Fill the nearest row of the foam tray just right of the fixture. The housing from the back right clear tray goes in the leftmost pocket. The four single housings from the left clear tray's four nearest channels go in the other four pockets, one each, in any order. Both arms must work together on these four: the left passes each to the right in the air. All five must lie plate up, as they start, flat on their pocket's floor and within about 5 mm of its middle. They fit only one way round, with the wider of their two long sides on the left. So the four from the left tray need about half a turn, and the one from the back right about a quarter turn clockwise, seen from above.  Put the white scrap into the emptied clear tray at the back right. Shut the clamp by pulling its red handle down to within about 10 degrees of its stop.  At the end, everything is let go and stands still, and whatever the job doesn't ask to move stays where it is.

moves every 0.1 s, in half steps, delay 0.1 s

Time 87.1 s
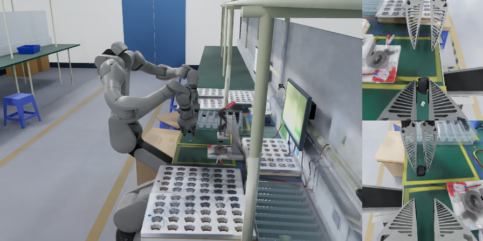C520 R509677678510585552598500482043e435618589 L511680702494585447400499509028e468602813

R505500526 L513492474
R504502522e521496508 L506496479
R504502518e521492506 L504500483
R507496511 L505502487500502500500
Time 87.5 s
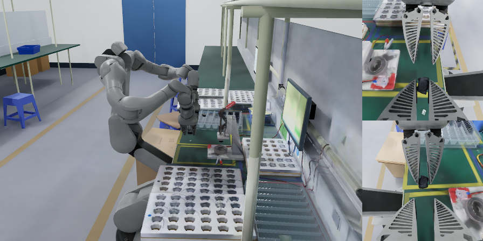C520 R510678683509585552599500483043e439619591 L511679697494585447401499510028e472601811

R501500510498500502500 L507502489e513488493
R499502510 L509500491e511486495
R503500510 L511494491
R501502508 L505498491
